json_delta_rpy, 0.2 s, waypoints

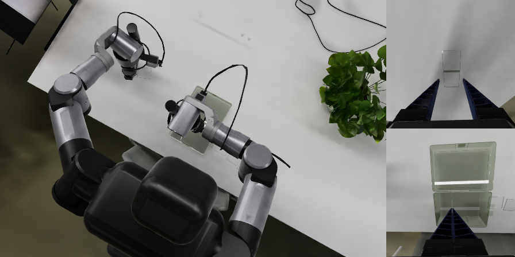R 320 92 77, 16 4 -99, -1 -100 -4, 2. L 412 404 29, 0 -1 -100, -92 -39 0, 62. Camera 108 -56 1491, 14 9 -99, 48 -88 -1

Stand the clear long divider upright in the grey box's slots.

{"right": {"position": {"x": -3.9, "y": -0.9, "z": -6.0}, "rotation": {"roll": -0.1, "pitch": -0.9, "yaw": 0.1}, "grip": 0.00}, "left": {"position": {"x": -0.7, "y": 0.6, "z": -3.2}, "rotation": {"roll": 0.1, "pitch": 0.0, "yaw": 0.0}}}
